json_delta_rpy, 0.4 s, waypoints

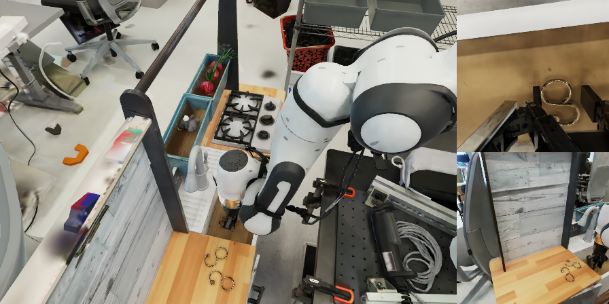R 571 -62 37, -1 -5 -100, 4 100 -5, 48. Camera 453 380 945, 19 -61 -77, -95 -30 0

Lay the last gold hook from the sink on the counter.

{"arm": {"position": {"x": 2.7, "y": -2.9, "z": -16.6}, "rotation": {"roll": -0.1, "pitch": -0.3, "yaw": 0.1}}}
